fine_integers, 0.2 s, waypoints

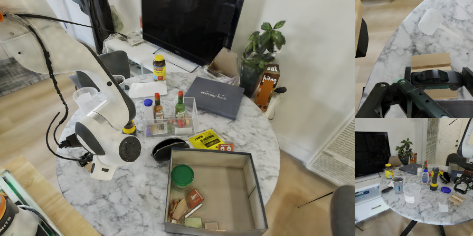R 303 58 91, -3 75 -66, 99 -9 -14, 72. Camera 130 -470 743, 58 40 -71, 58 -81 2
30276,5770,9065,-18138,-15588,-6701,7157

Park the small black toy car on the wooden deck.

30363,6713,8280,-17166,-15381,-8032,3091
